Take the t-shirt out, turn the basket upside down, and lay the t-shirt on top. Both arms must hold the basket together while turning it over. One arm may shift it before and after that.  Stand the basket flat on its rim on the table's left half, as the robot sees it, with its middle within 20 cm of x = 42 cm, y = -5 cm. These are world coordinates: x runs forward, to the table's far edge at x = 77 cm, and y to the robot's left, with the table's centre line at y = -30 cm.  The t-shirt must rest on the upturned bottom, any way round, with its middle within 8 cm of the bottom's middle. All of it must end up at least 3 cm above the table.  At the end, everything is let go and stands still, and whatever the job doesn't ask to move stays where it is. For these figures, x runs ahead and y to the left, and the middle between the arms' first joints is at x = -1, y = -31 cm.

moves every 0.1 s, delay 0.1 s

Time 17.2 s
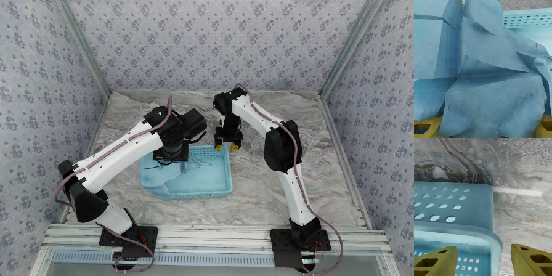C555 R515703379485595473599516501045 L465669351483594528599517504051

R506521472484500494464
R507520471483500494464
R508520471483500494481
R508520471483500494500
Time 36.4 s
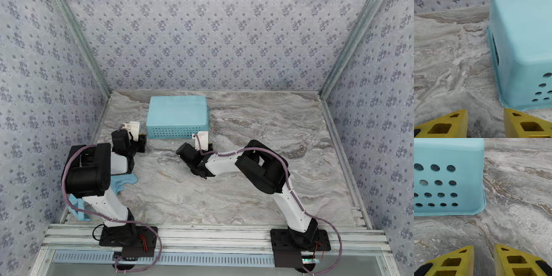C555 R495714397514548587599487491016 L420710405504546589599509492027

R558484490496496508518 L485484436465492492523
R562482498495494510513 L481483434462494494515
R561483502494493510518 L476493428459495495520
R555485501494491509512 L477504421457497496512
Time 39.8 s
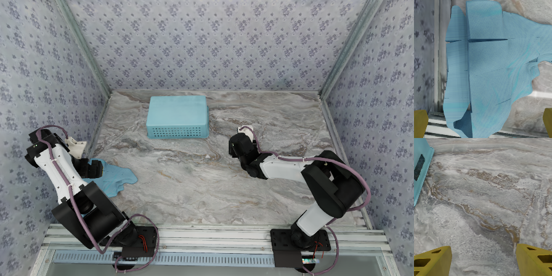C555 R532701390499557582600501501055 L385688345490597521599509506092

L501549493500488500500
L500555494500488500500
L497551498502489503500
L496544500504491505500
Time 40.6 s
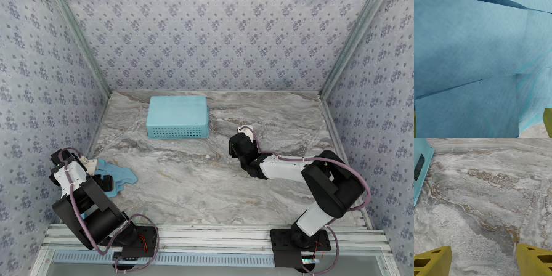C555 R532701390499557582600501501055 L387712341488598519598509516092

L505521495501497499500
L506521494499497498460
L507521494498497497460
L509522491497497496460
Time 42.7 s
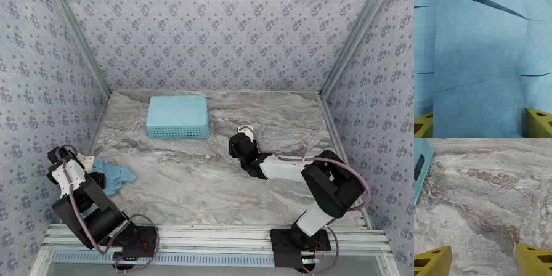C555 R532701390499557582600501501055 L384709342486597520598511517060

L514440514500497498490
L522441518499498497490
L522453515498497496490
L518467509497496496490
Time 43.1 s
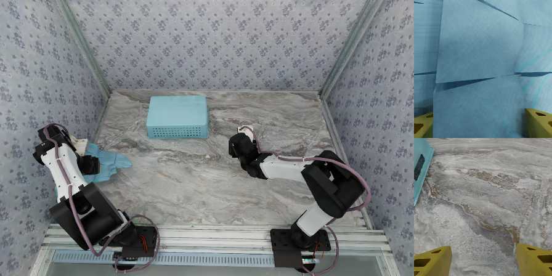C555 R532701390499557582600501501055 L386687350484596522598512516060

L513486500497495496490
L509496496497495497490
L506499497499496498490
L504498500500497499490
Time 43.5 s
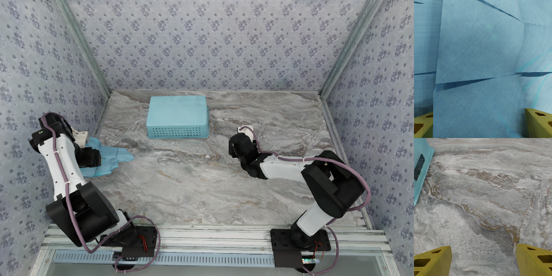C555 R532701390499557582600501501055 L389682350487597519598510518060

L503497503
L502497503
L501497504
L500497503
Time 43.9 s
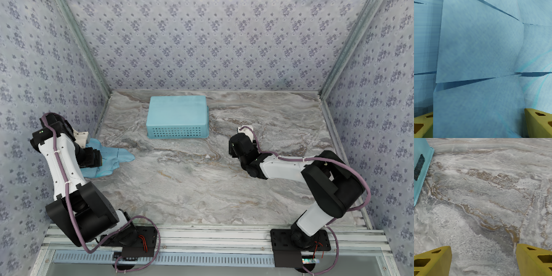C555 R532701390499557582600501501055 L389682350488598518598509519059

L500498502
hold
hold
hold
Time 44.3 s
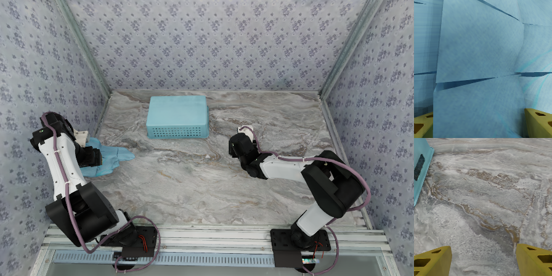C555 R532701390499557582600501501055 L390681351487597519598509520059

L506496507502501501490
L511492514503501501490
L525483530506502502490
L534475542508501503490
L543472552509500502490
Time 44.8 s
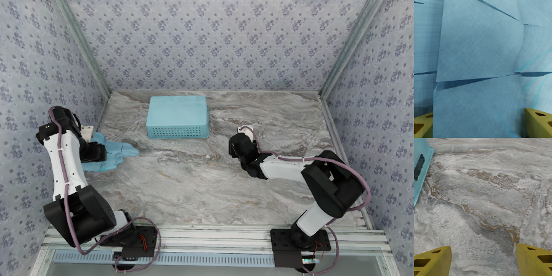C555 R532701390499557582600501501055 L395678357486596523598510516059

L545472556509498502490
L545480557509496502490
L546487559509495502490
L546494561510495502490
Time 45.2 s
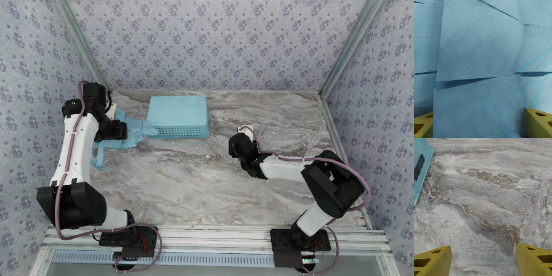C555 R532701390499557582600501501055 L414670375487594532599510509059

L545496568512495502490
L545496573514495502490
L545494576516496502490
L547493577517497502490
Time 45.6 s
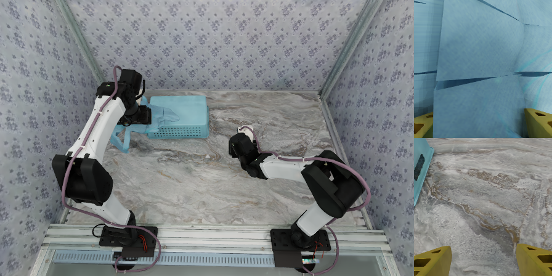C555 R532701390499557582600501501055 L430670390488592536599510508059

L547493577517498502490
L546495575515498501490
L543499571514498501490
L531511556509498501490
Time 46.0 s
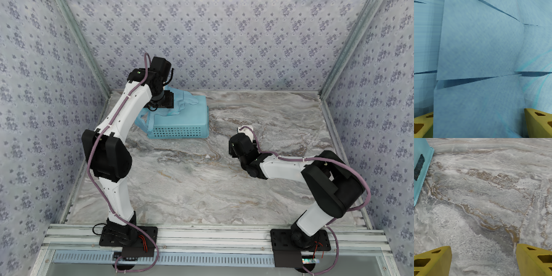C555 R532701390499557582600501501055 L452671415489587548599509506059

L521523541504498502490
L509532526500497502490
L502535519499497502490
L499528514500497501490
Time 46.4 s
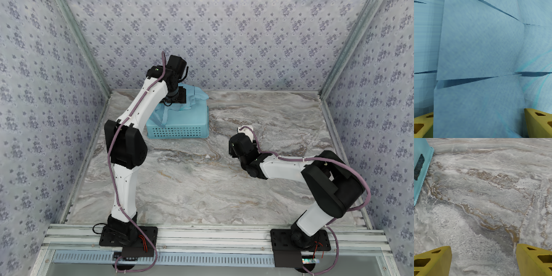C555 R532701390499557582600501501055 L460679425489587548599510506059

L499522513
L498518511
L498516509
L498512508
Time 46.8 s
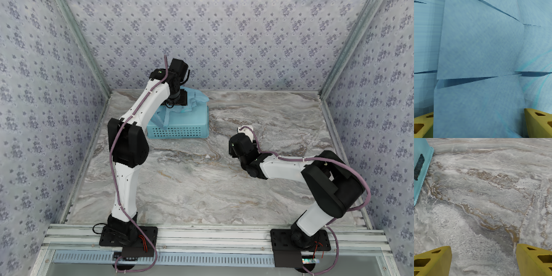C555 R532701390499557582600501501055 L461683426488588547599510507059

L498510508
L497511507
L497511507
L497509506
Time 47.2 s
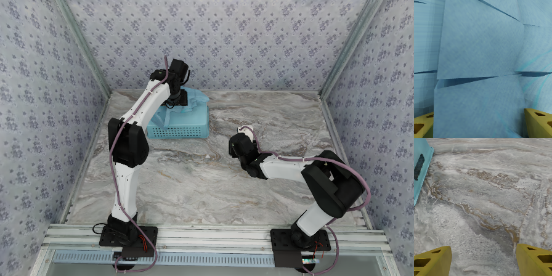C555 R532701390499557582600501501055 L461683427489587547599509507059

L497505506
L497502504
L497501502
L498501500
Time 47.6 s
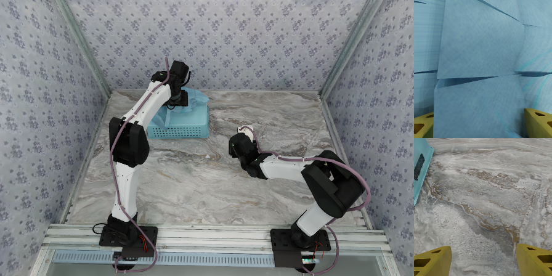C555 R532701390499557582600501501055 L461685428488586549599510508059

L498502499
L499502499
hold
hold
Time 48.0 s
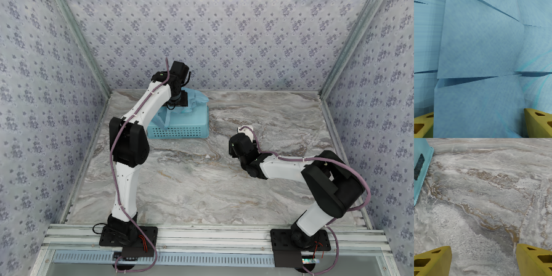C555 R532701390499557582600501501055 L461686428487586549599510508059

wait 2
L500502499
L500505499
L500508499
L500510500
L502509498499501499525
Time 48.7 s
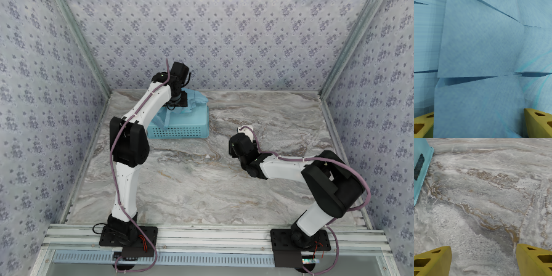C555 R532701390499557582600501501055 L460687429485586549599512509059

L504508496497502498525
L506503493497502497530
L505498491496502498510
L505481488498503498507
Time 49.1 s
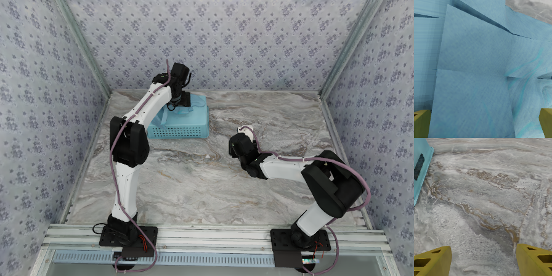C555 R532701390499557582600501501055 L460687430484584551599512510088

L505465485500503498500
L501452478502503498500
L496442471504503499500
L481446455505503499500
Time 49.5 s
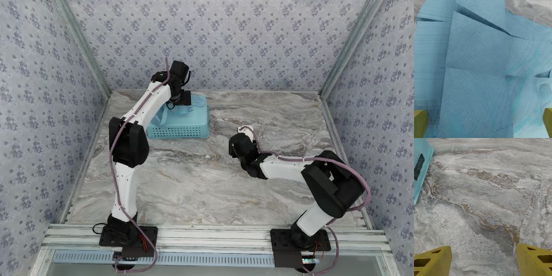C555 R532701390499557582600501501055 L459683429484584552599512510092

L466454443506503500500
L453469435505504501500
L448475442508504500500
L447479448509504500500
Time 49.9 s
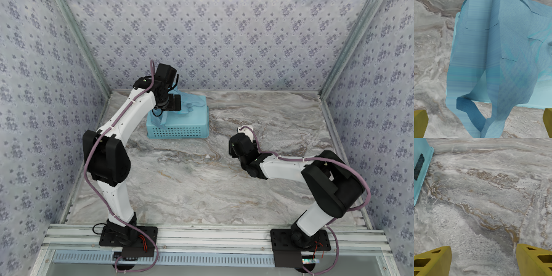C555 R532701390499557582600501501055 L448673411484582554599512511092

L453482450509506499500
L469483462508508499500
L481485472506509498500
L496489486504509498500
